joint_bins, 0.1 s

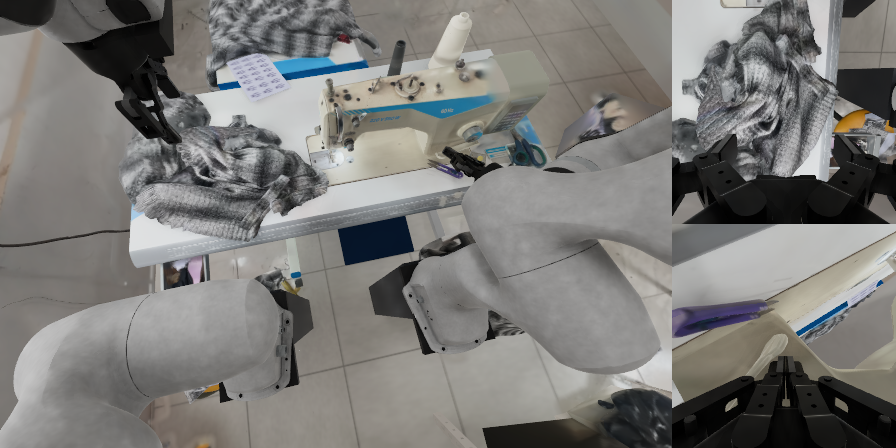R joints -79 20 19 -164 98 114 -15, 326 -348 67, 88 36 -30, -15 83 54, 1. L joints 1 -40 0 -152 0 113 45, 340 234 320, 3 0 -100, -100 -1 -3, 85. Camera -6 34 660, 31 -6 -95, -20 -98 0

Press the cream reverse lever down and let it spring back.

128 128 128 128 128 128 128 1 128 128 128 128 128 128 128 255
